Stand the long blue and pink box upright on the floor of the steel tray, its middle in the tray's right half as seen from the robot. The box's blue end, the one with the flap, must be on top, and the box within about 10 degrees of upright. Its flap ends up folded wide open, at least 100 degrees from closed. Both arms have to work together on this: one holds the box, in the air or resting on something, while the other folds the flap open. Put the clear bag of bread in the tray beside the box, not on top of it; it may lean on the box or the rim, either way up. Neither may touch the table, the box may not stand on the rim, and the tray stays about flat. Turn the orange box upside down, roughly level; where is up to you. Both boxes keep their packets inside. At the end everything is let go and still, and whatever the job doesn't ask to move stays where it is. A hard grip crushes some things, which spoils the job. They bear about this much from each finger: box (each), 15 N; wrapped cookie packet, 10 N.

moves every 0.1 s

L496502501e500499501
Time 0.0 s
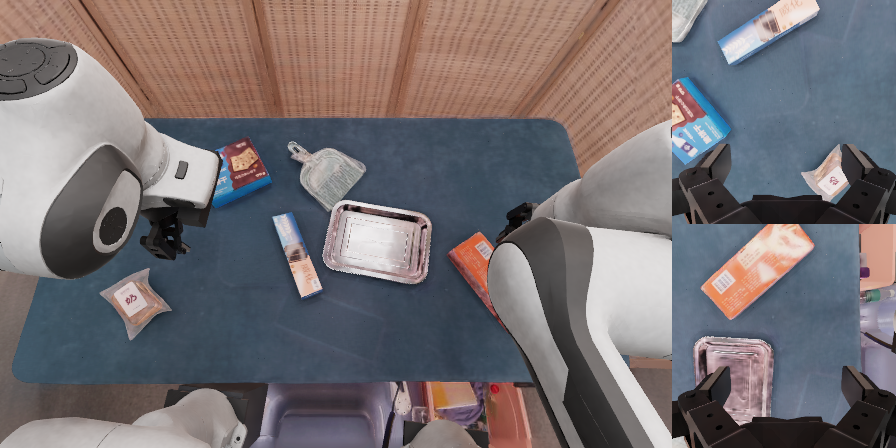C570 R569638279499600499487499401085e555553163 L446635299498600503486503401085e430553180

L486509503500502500500e500498504
L472519506500505501500e500496509
L459529507499508501500e500494514
L451536505499510501500e499492517
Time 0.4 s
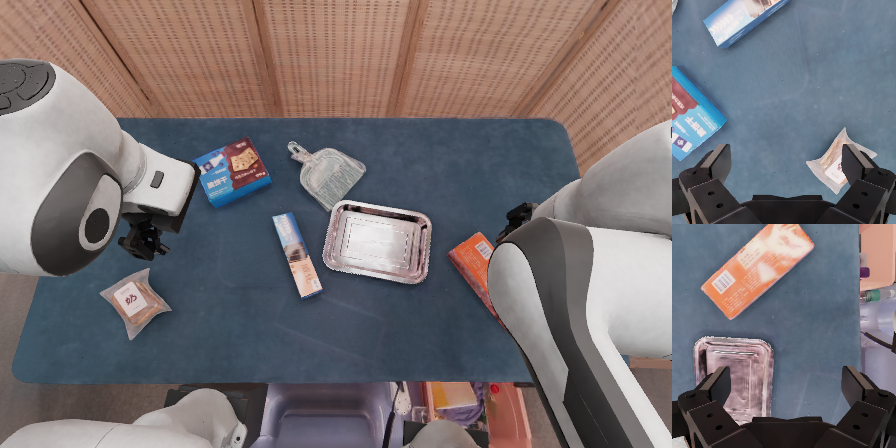C570 R569638279499600499487499401085e555553163 L434644301497600502477502403085e430551183

L445541501499511500500e498493518
L443546494499513500500e497493518
L444548486499515500500e496494518
L448548480499515500500e495495517
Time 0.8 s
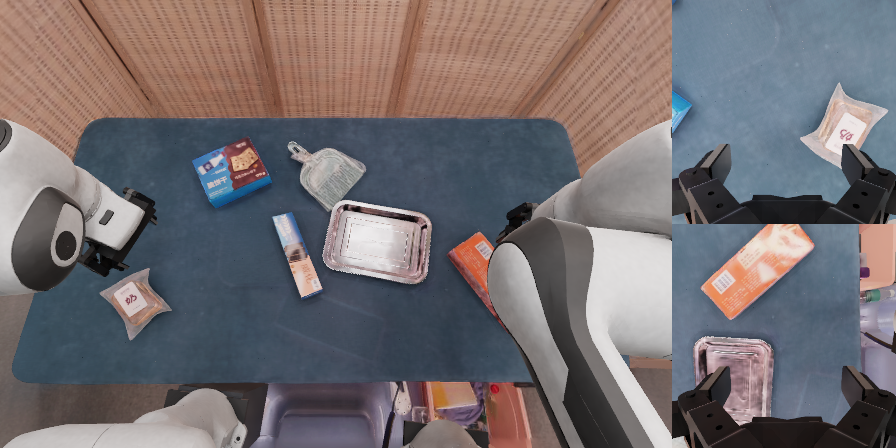C570 R569638279499600499487499401085e555553163 L410663297498600500458499409085e429548191

L454546474499515500500e494496516
L462544471499515500500e494496515
L470539470500514499500e494497513
L477533472500512499500e495498511
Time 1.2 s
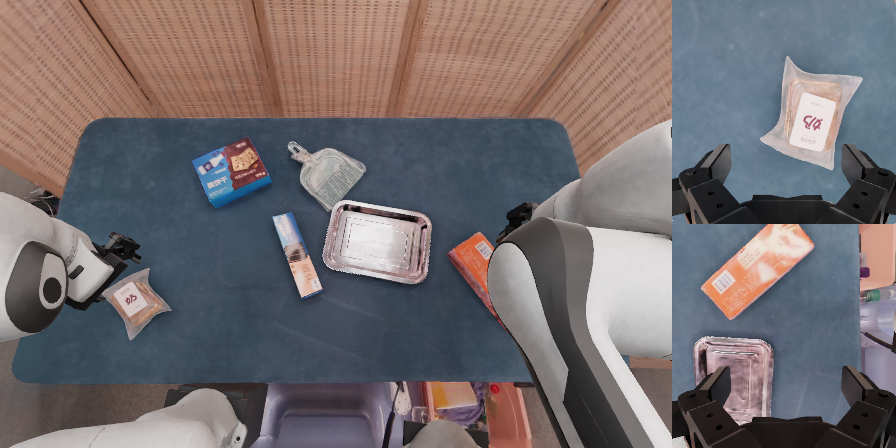C570 R569638279499600499487499401085e555553163 L395680285499600499439499420085e427547197

L483526476501510499500e495498509
L490519482501508499500e496499507
L495511489500505500500e498499504
L497503496e499500502
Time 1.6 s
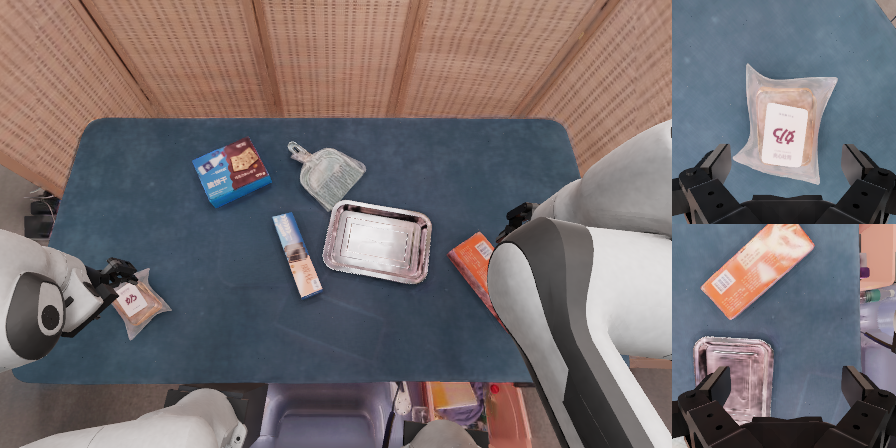C570 R569638279499600499487499401085e555553163 L392687278500600500432500427085e426547199

hold
hold
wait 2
L499514501
L498528501
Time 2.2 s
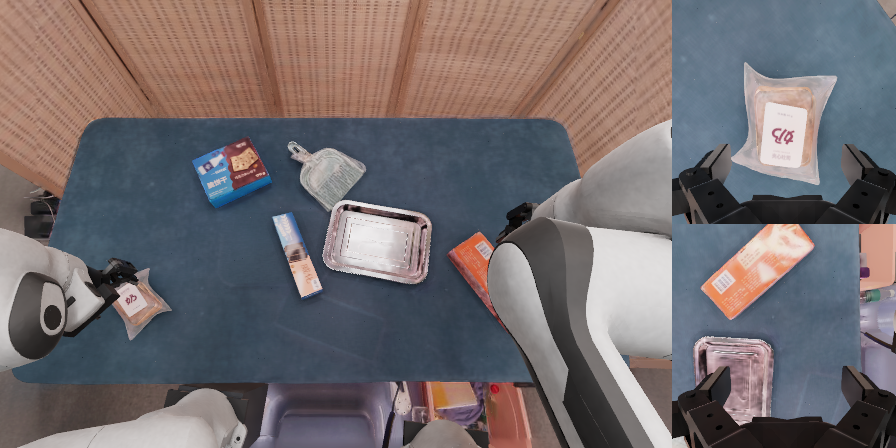C570 R569638279499600499487499401085e555553163 L391690278499600499432499427085e425546204

L497537502501499500500
L498534503
L499527502501500499472
L499525501500500499472
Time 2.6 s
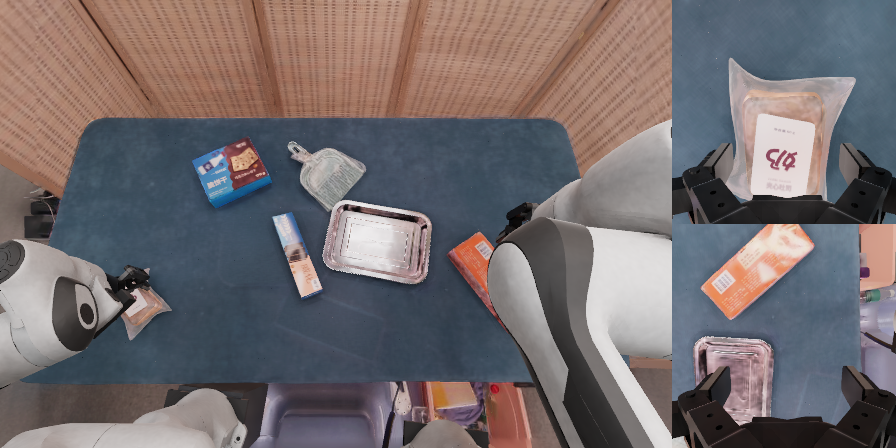C570 R569638279499600499487499401085e555553163 L391703278500600500432500426077e422546226

L499513502500500500475
L498504501501500500484e504502512
L498499500501500500493
hold
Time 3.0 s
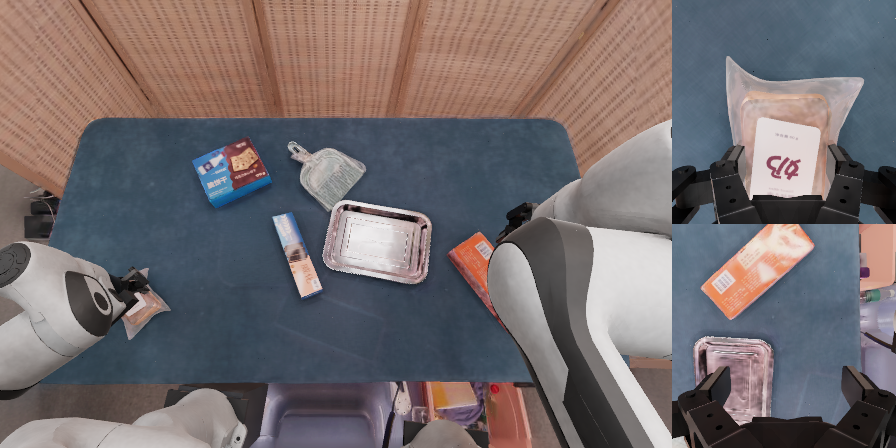C570 R569638279499600499487499401085e555553163 L391705279500600500432500426057e423547232

hold
hold
L500487500
L500475500
L499460498e495495416
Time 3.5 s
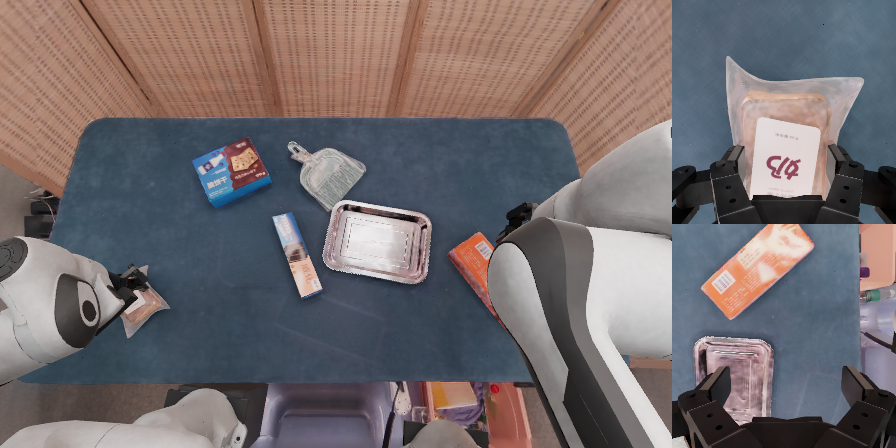C570 R569638279499600499487499401085e555553163 L391699279500600500432500427057e422546222

L497454496
L501462498
L503470500
L500485500
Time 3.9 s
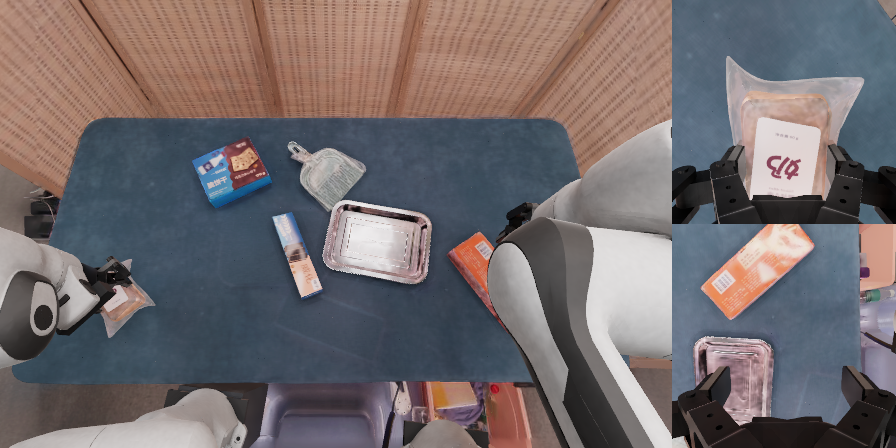C570 R569638279499600499487499401085e555553163 L391685279500600500432500426057e424548196

L499494499
L499502499
hold
hold
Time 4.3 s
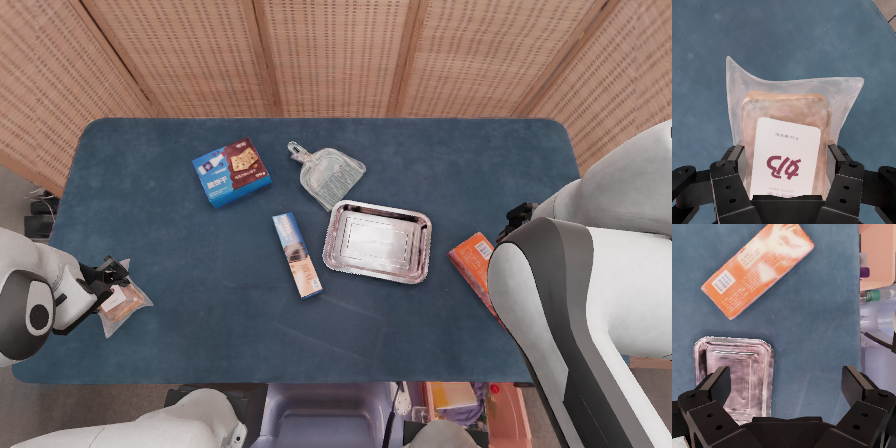C570 R569638279499600499487499401085e555553163 L391684279500600500432500426057e424548195

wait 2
L501499504500501500500e499499504
L504497517499505501500e497497514
L511493536498511503500e496494529
L523490555498516504500e497492544
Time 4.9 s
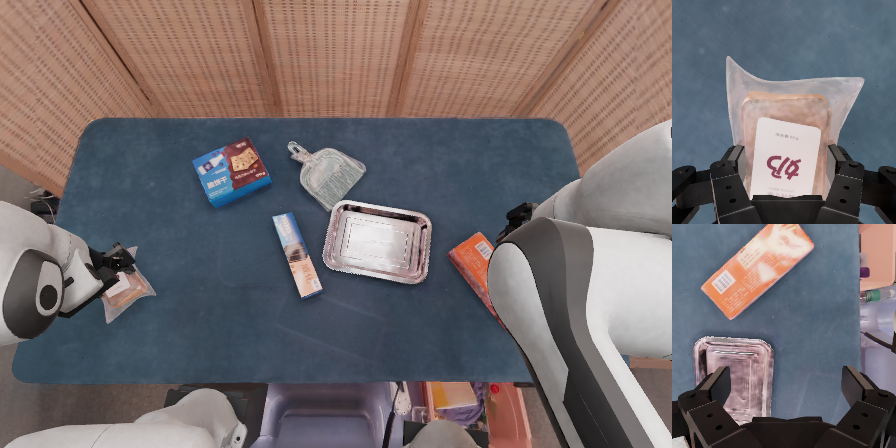C570 R569638279499600499487499401085e555553163 L394682289496600499424497436057e424547203

L540489569498520504500e503493553
L563490576499523504500e511496557
L589493577499526503500e522499560
L617498568499528501500e533503557
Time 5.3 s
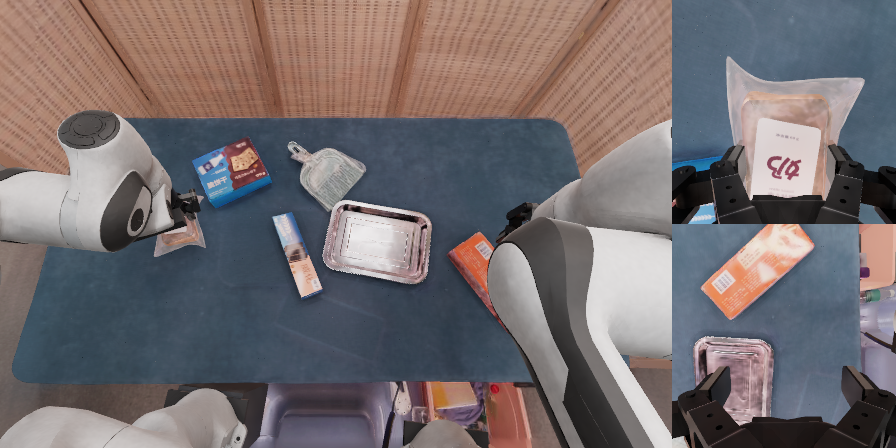C570 R569638279499600499487499401085e555553163 L426679320490600502405491469057e430545225

L636504551499529499500e541507551
L648508529499528497500e546511541
L649512505498526496500e548513530
L637513485497524496500e548514520
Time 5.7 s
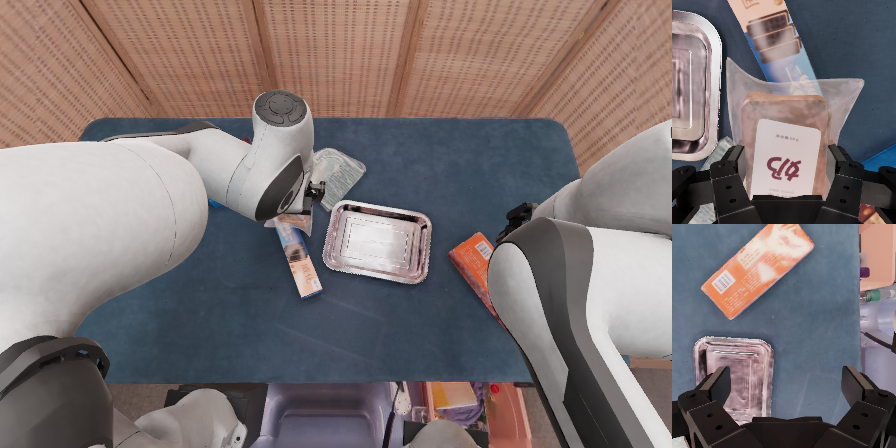C570 R569638279499600499487499401085e555553163 L488683328495600504401495511057e449550241

L618513472496521496500e544514511
L591511470496515496500e533512506
L544506483498508498500e516506503
L509500497e502501501
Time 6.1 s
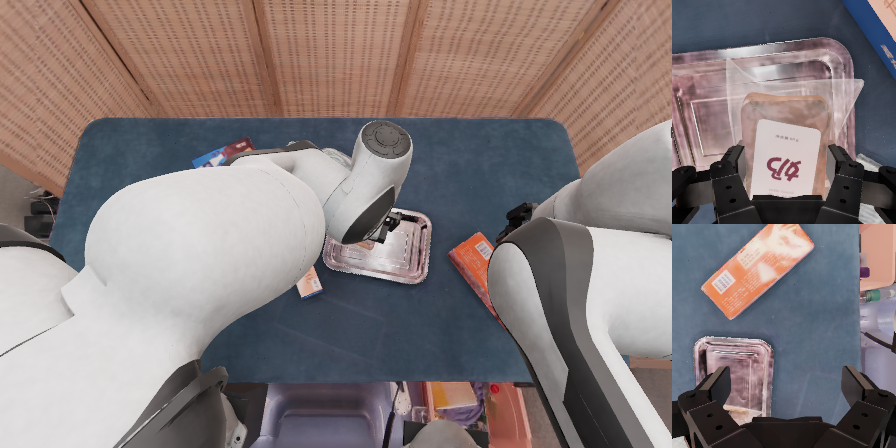C570 R569638279499600499487499401085e555553163 L520687317499600501405499531057e462554244

L497498501
L499498500
L501498498
L500498499
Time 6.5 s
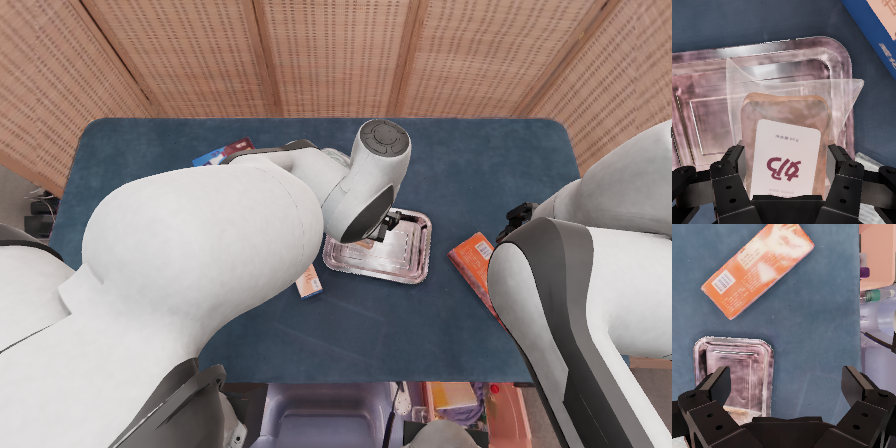C570 R569638279499600499487499401085e555553163 L520687317500600501405500531057e462554244

L499498499
hold
hold
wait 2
L500515500
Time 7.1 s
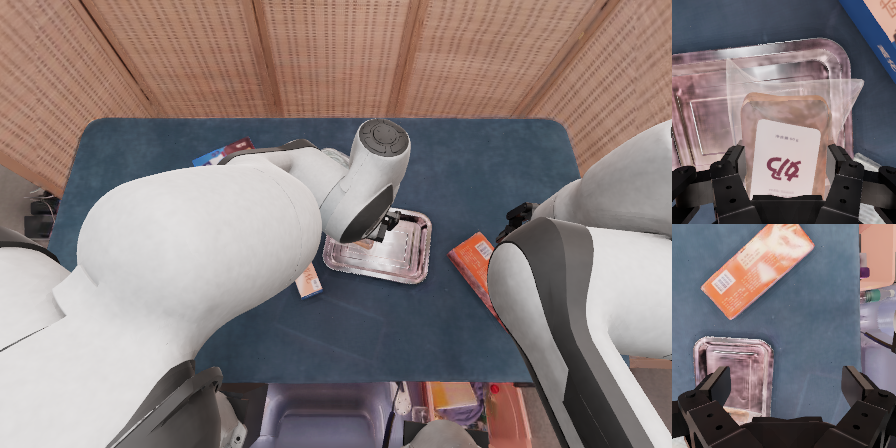C570 R569638279499600499487499401085e555553163 L520687317500600500405499531057e462554244

L500527500
L501528501
L502521501
L501512501
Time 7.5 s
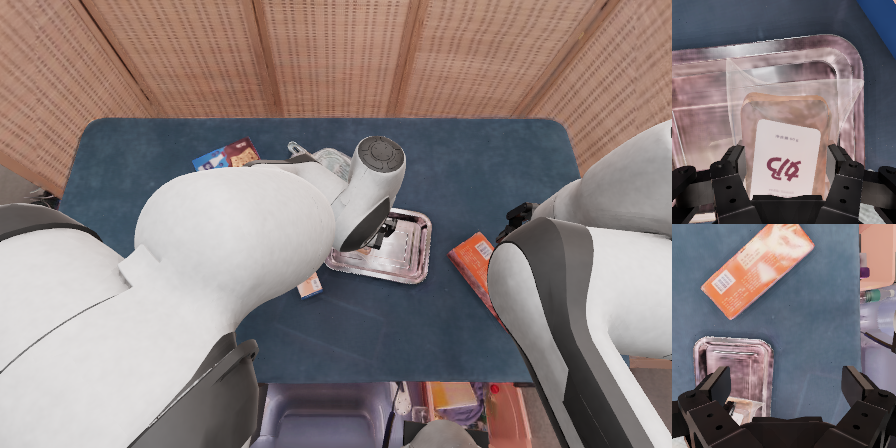C570 R569638279499600499487499401085e555553163 L519697317499600500405499530057e466558248

L501514501
L501515502
L502511502
L501506502
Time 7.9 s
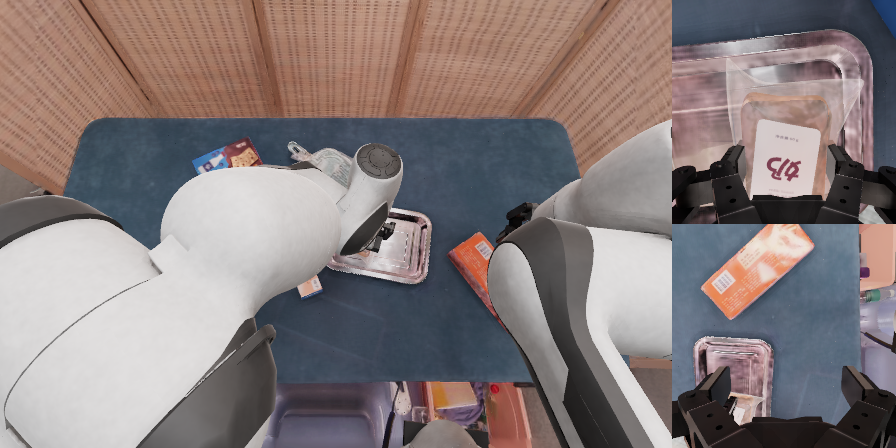C570 R569638279499600499487499401085e555553163 L519701317499600500405499530057e468560250

L501506501
L501508501
L501509501
L501509501
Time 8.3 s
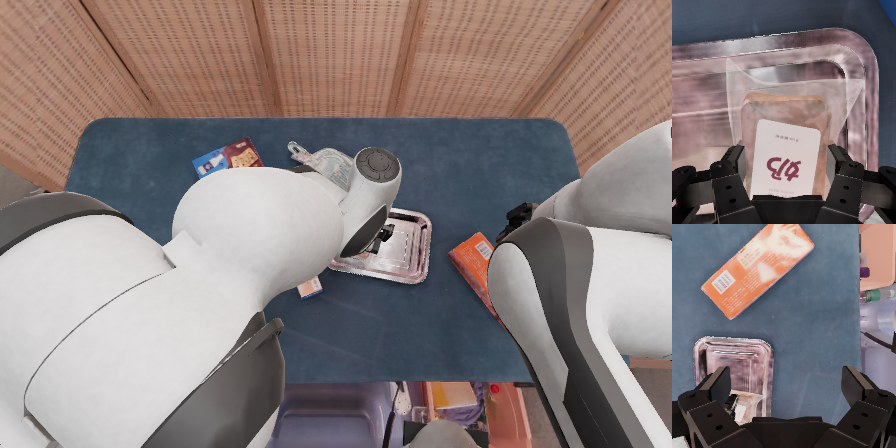C570 R569638279499600499487499401085e555553163 L519704317499600500405499530057e469561251

L502505501
L502502501
L501501502
hold
hold
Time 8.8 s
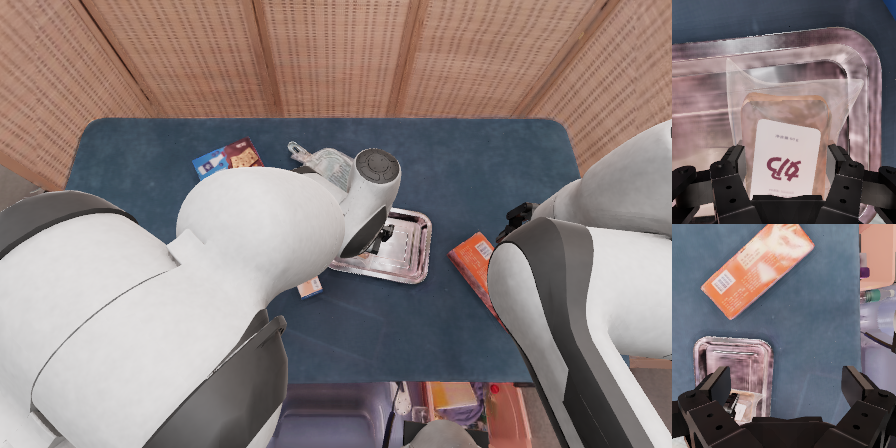C570 R569638279499600499487499401085e555553163 L519705317499600500405499530057e469561252

hold
hold
hold
hold
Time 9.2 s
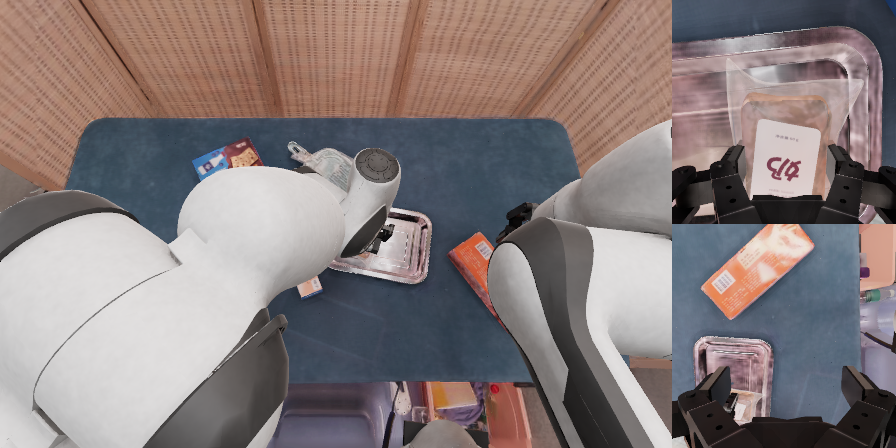C570 R569638279499600499487499401085e555553163 L520705317500600500405499531057e470561252

R503503499499504500460 L500501500500500500517
R506506498498507500460 L500501500500500500517
R511511496496511500460 L500500500500500500514
R513513496495514500460 L500499500500500500506
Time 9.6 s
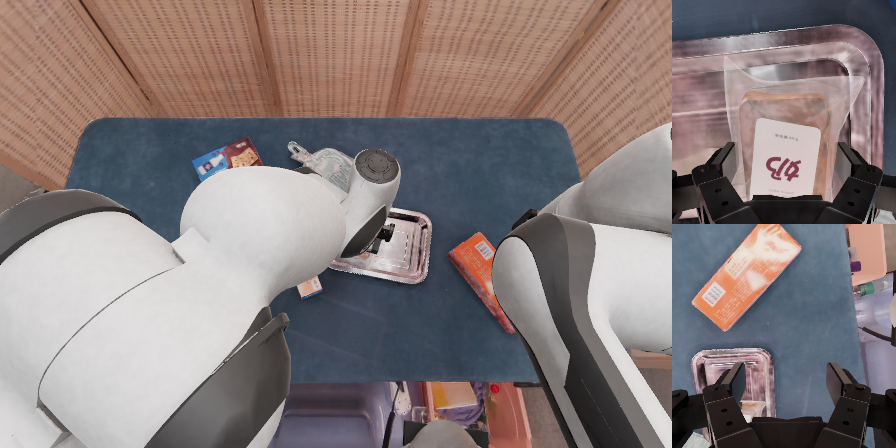C570 R572641278499600495474495404058e554552165 L520705317500600501405499531074e469561252

R513513496495514500460 L500483499
R512512497495514500460 L500469499
R507506499497508500460 L499473499
R506506499497506500466 L499477499500497501500
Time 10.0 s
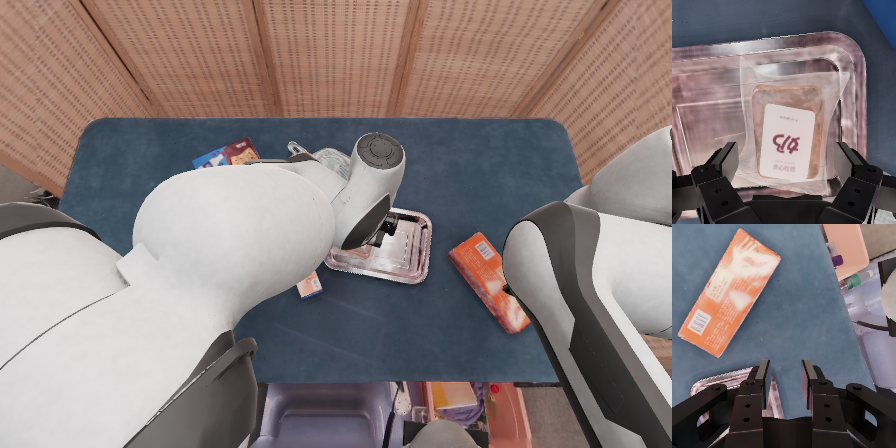C570 R577645276497599489459489410020e553550171 L520695318500600500405500530074e465557247

R507506498497509500475 L502478499500494502500
R509509497497510501484 L505468499500495503500
R510510498497511501494 L509474500499490505460
R511511497496514501500 L513490501499484506460
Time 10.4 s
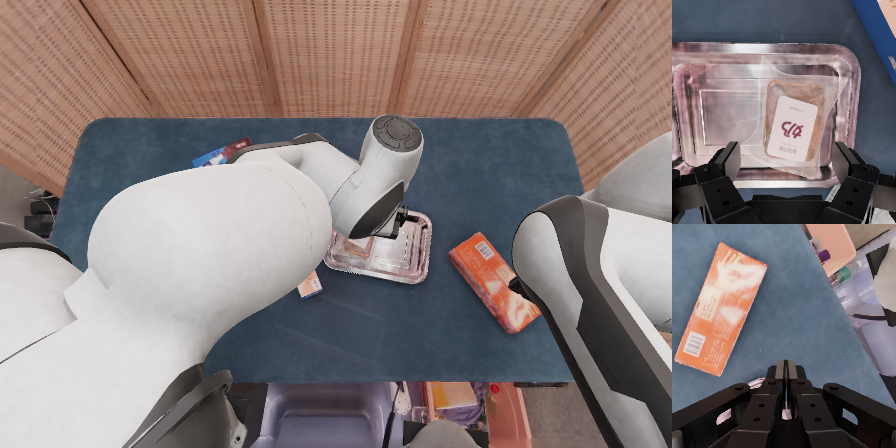C570 R580649275494599485445484418001e553548175 L523685317497600499401497516066e463555244

R513513496495515502500 L518499503500482507460
R514513497495514502500 L519495503500482507460
R513512497496514502499 L516492503499482507460
R512512497496514503499 L515494503498482507460
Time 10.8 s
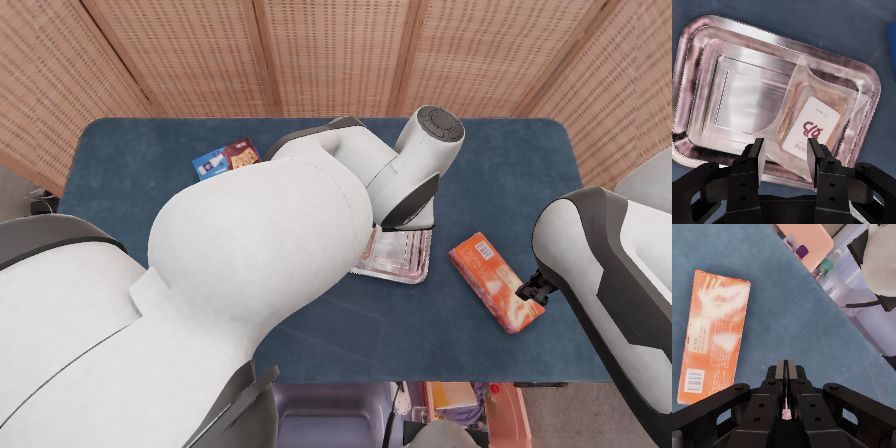C570 R586655272487597480429477434001e554546182 L531683318488599496401488489029e470559246

R512513497496514503499 L517498503498483507466
R513513498496514503499 L519499502497483506475
R512513498496515503499 L519498502497482505485
R513512497496515503499 L518498503496482505494
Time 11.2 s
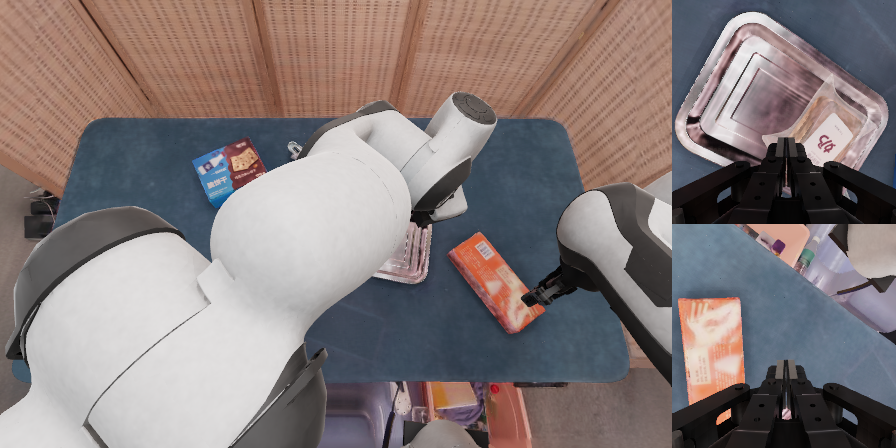C570 R591660271478595477417470453001e557545189 L539683318483598487409479464001e477565249

R513512497497514503499 L518499503496482506500
R512512498497514503499 L520500502496482506500
R512513497497515504499 L520500502497483505500
R513513497497515504499 L519499502497483505499
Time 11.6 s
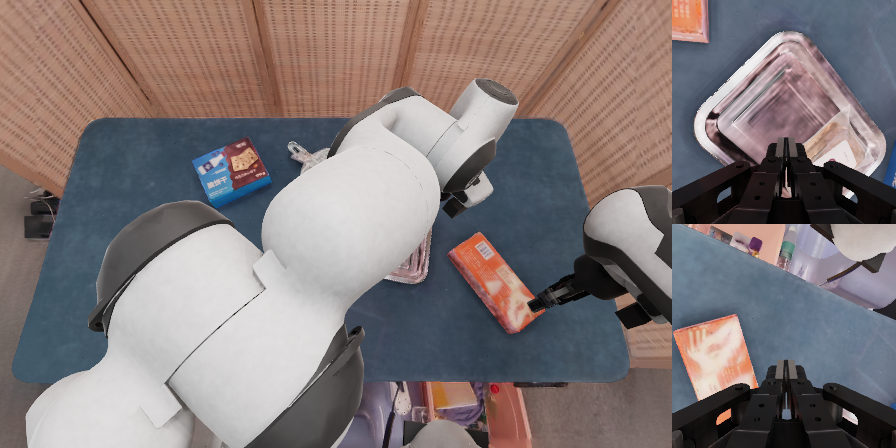C570 R596665269468592478411463474001e560544196 L547683318481595477423471443001e484573254

R514513498498514504499 L518498502496482505499
R513513498498514504499 L519498502495482504499
R512513498498514505499 L519499503494482503499
R513513497499514505499 L519499503494482503499
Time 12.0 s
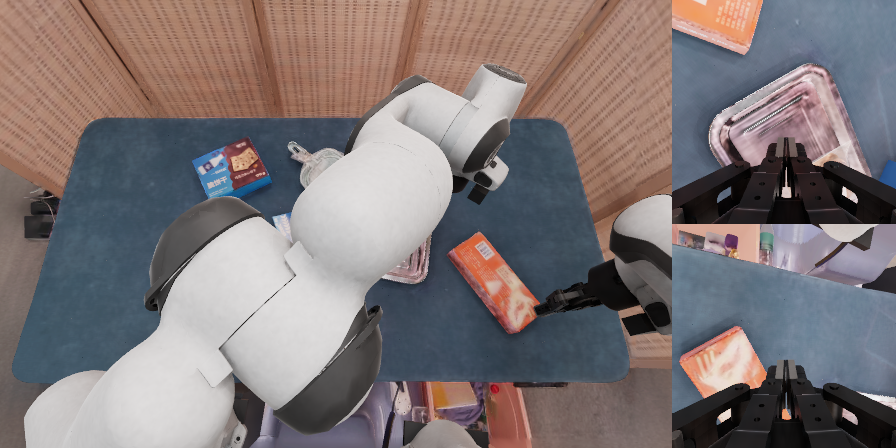C570 R601671267458589483410457495001e565545202 L555683319484592465443462427001e488582259

R513512497499515505499 L520499502494483503499
R513512497498515504499 L520499501495483503499
R513513498498514504499 L520499502495482503499
R513514499499514505499 L519499502494482502499
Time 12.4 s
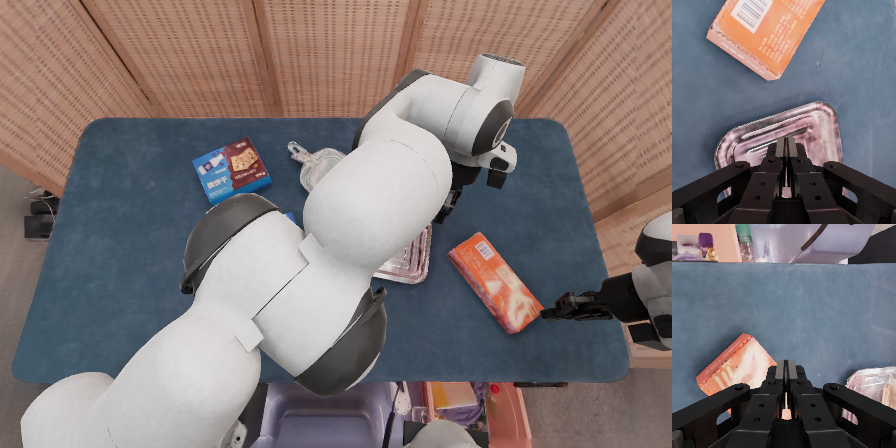C570 R606676265450586491414451516001e570546208 L563683319492588454465454418001e491591264

R513513497500515505499 L519501502494483502499
R514513497500515505499 L519502502494482502499
R513512498500514505499 L519505501494482501499
R513513498500514505499 L517506501494482500499
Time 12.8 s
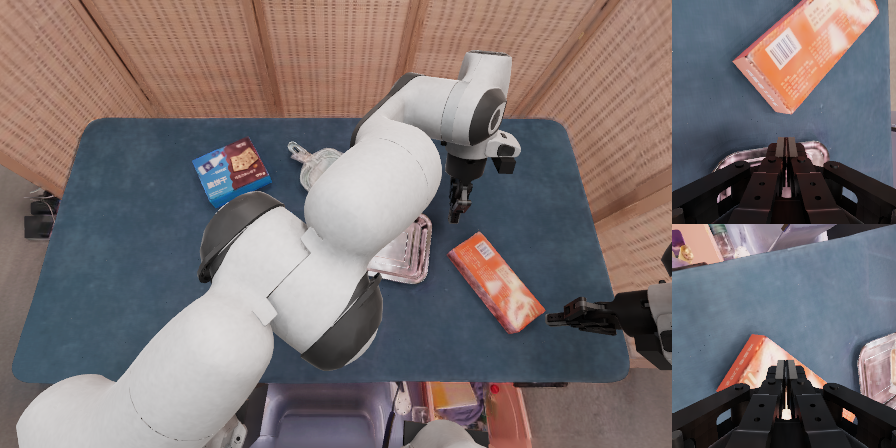C570 R612682264442582503424445534001e576547212 L571684320504584445488446417001e491599269

R513513498501514505499 L516509501495482500499
R512512497501514504499 L516509501495484499499
R508508499501508503499 L510506499497490500499
R507507500501506502499 L507506500498492500499
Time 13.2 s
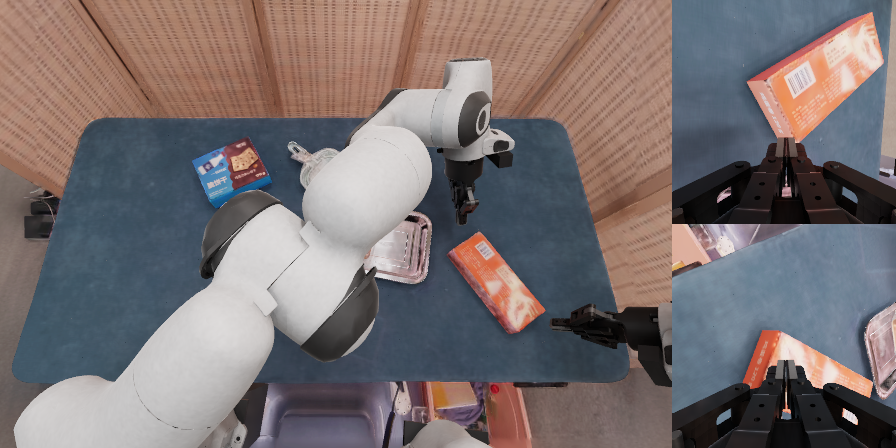C570 R616686262439578513433441545001e581549216 L576688320517580442504441419001e490602271

R507506501501508503499 L509504501498491500499
R508507498501508503499 L509505500497490500499
R506506497501506502499 L506505500497492500499
R503502501 L503503500499496500499
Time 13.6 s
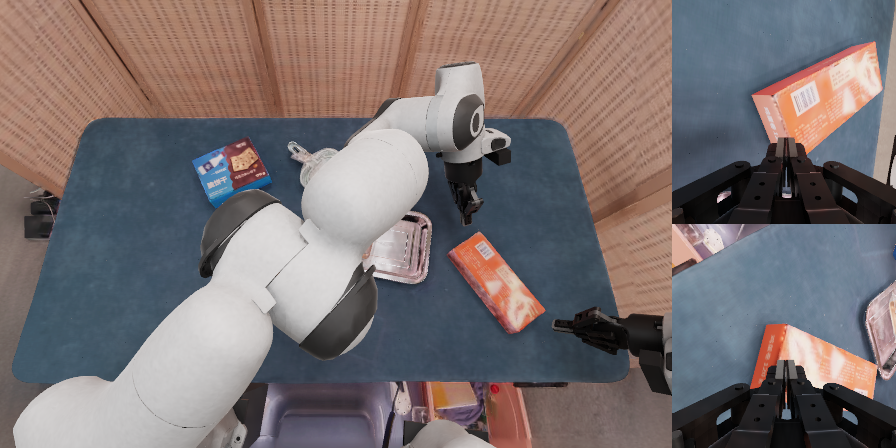C570 R618688262438576520440438551001e584550218 L580689320524577441512438423001e490602271

R503502501500503501499 L503503500499496500499
R504504500500504501499 L505503500499494501499
R505505499500505502499 L506505499498493500499
R504504499500504501499 L505503499499495500499
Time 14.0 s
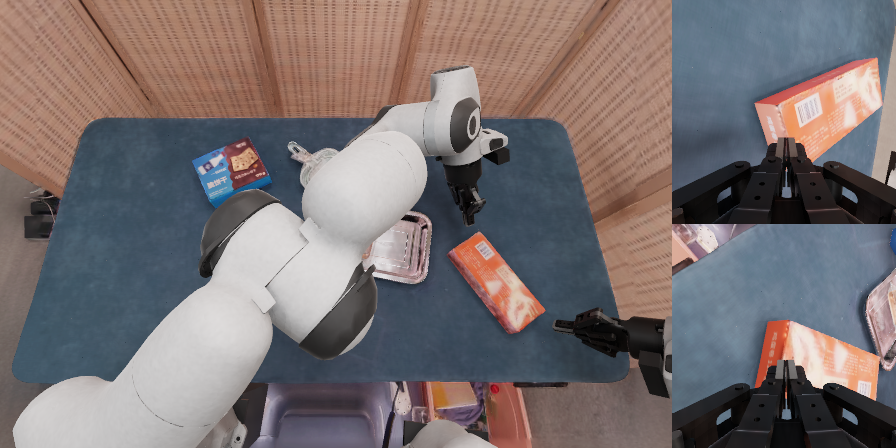C570 R619690262438575523444438555001e585551219 L582691320529576442518436425001e490602271

R503502500 L502501499
hold
hold
hold
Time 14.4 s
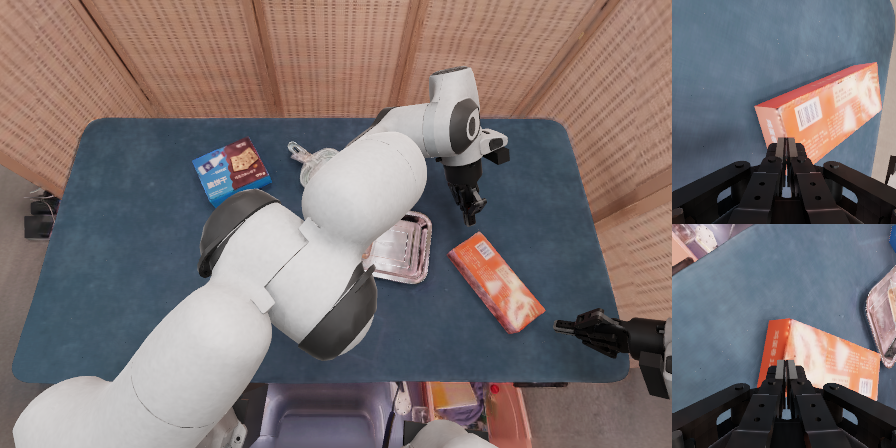C570 R620690262438575523445438555001e585551219 L582691321530576442519436426001e490601271

hold
hold
hold
hold
